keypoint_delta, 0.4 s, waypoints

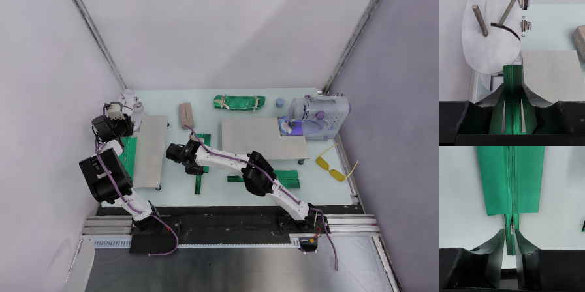R -121 909 409, 2 92 38, 100 0 -5, 16. L -447 822 618, 0 37 93, 100 -2 1, 25. Camera 958, -2 86 51, 100 2 0

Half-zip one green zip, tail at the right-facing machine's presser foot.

R500511495503502495503501495 L502535509484485505508484504
